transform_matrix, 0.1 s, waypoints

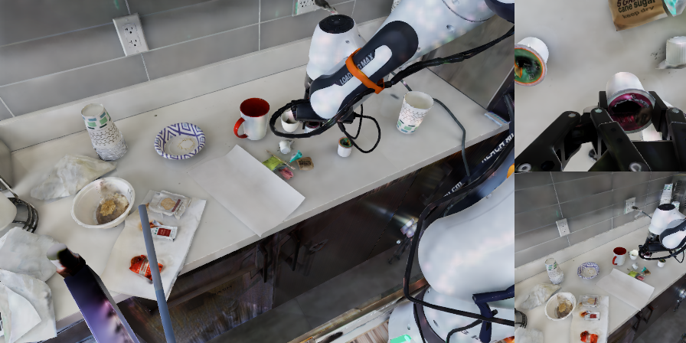R 569 -48 88, 18 -8 -98, 48 88 1, 43. Camera -22 374 747, 58 -25 -78, -39 -92 0
matrix: -0.860 0.479 0.178 0.569 0.472 0.878 -0.083 -0.048 -0.196 0.012 -0.981 0.088; gripper: 0.043

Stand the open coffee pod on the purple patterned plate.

matrix: -0.953 0.240 0.183 0.574 0.236 0.971 -0.046 0.117 -0.189 0.000 -0.982 0.131; gripper: 0.003
